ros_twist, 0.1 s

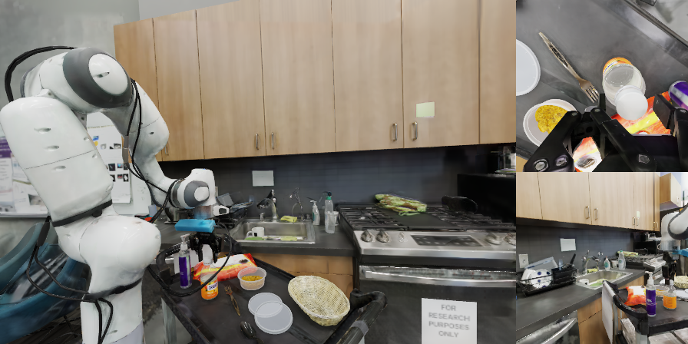R 339 83 141, 1 0 -100, -33 95 -1, 60. Camera -176 -538 495, 81 58 -4, 58 -81 -5

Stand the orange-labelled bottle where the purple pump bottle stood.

twist: {linear: {x: 0.000, y: 0.000, z: 0.000}, angular: {x: -0.01, y: 0.01, z: 0.02}}
gripper: {position: 0.020}
